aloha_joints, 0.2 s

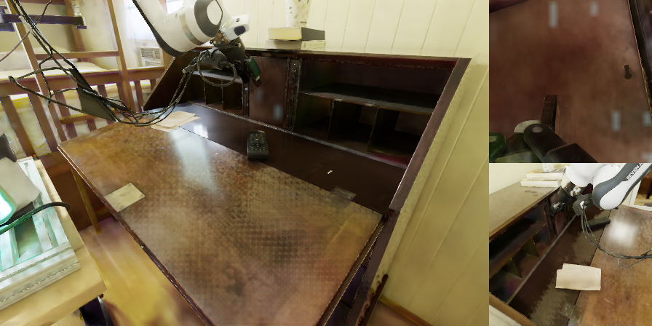R joints -4 22 -3 -119 -32 179 36, 720 -46 135, 58 -10 -81, 18 98 0, 70. Camera 88 -655 286, 61 63 -48, 72 -70 0
[-0.068, 0.389, -0.055, -2.073, -0.555, 3.116, 0.631, 0.80]

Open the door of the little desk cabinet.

[-0.087, 0.387, -0.044, -2.076, -0.548, 3.118, 0.613, 0.80]
